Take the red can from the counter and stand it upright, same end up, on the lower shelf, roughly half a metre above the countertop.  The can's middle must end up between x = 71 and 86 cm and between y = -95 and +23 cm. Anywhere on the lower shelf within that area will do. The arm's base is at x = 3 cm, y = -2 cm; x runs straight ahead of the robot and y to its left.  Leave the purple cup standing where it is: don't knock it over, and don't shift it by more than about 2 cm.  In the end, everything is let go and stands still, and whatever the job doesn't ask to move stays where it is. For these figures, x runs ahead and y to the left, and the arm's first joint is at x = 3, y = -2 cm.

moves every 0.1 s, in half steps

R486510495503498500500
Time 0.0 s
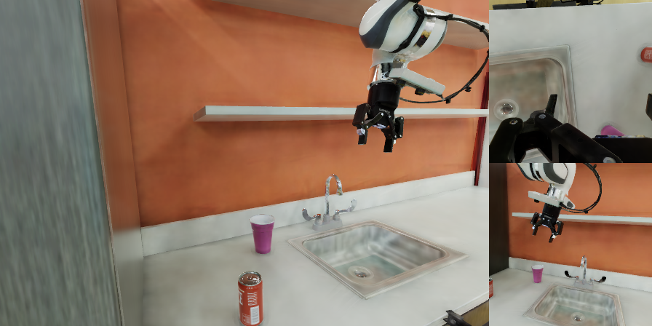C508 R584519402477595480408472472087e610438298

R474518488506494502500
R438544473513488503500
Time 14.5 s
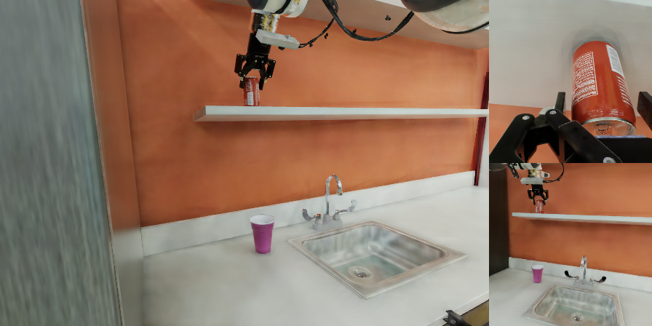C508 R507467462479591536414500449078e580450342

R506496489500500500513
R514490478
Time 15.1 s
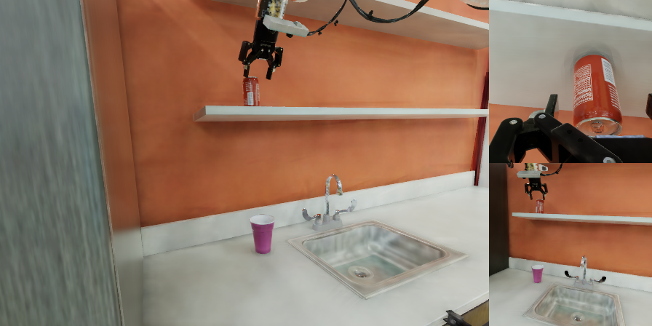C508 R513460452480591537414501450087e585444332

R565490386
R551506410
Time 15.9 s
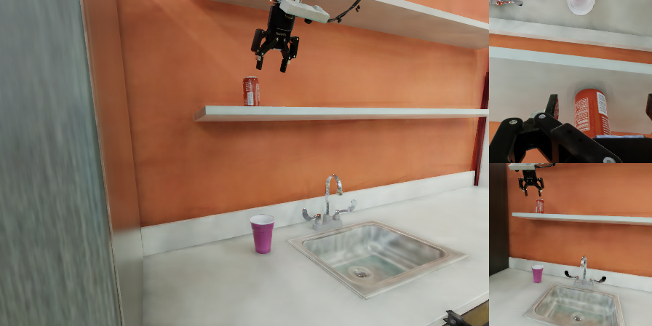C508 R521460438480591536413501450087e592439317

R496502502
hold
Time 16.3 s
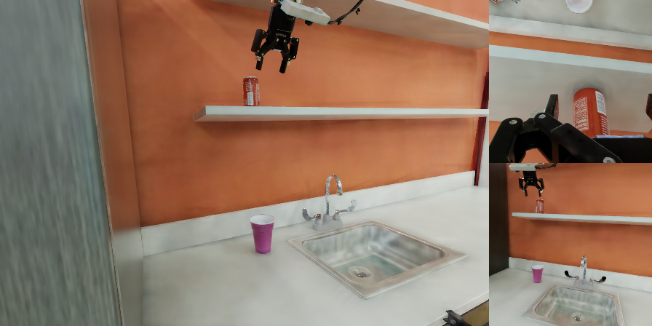C508 R521460438479591536414500449087e593438316

hold
hold
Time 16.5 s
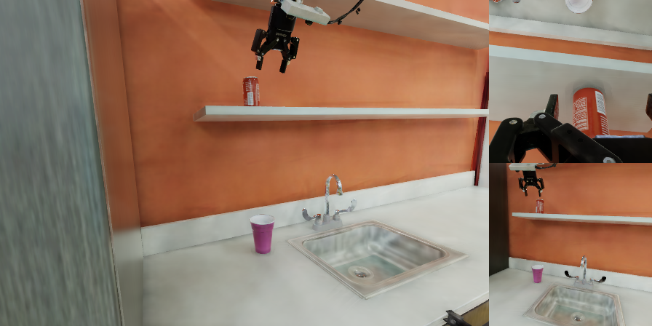C508 R521460438479591536414500449087e593438316

hold
hold
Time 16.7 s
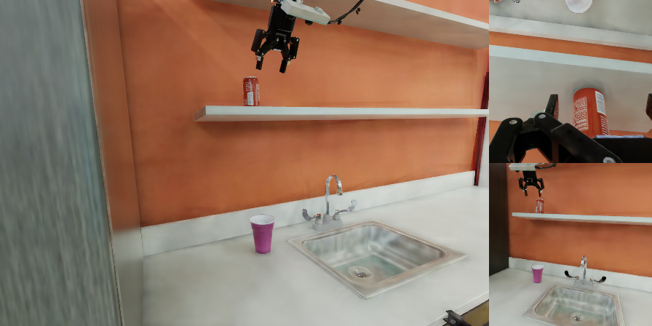C508 R521460438479591536414500449087e593438316

hold
hold
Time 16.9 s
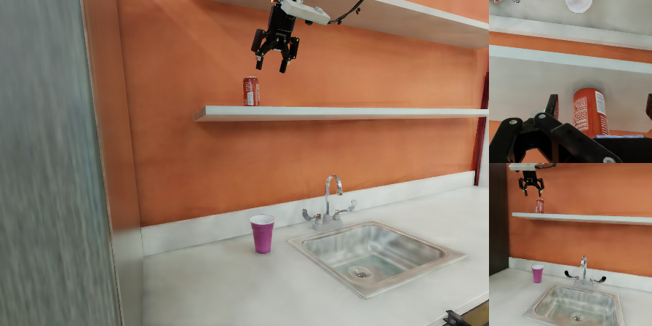C508 R521460438479591536414500449087e593438316

hold
hold
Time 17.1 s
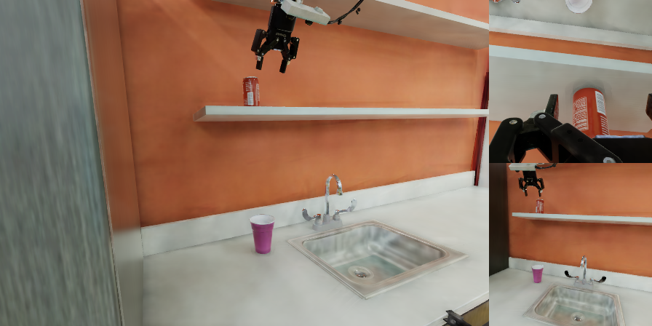C508 R521460438479591536414500449087e593438316

hold
hold
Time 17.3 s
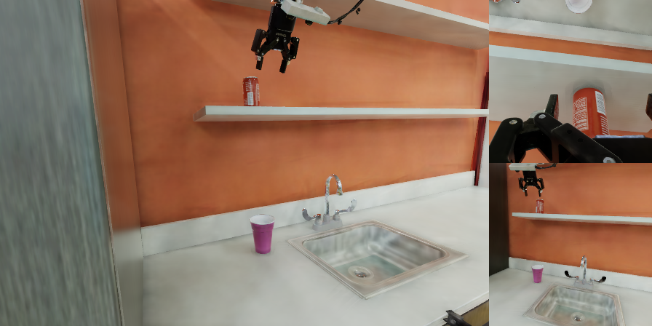C508 R521460438479591536414500449087e593438316

hold
hold
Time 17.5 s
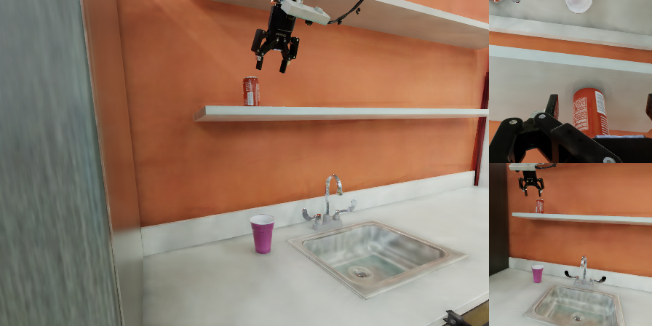C508 R521460438479591536414500449087e593438316

done
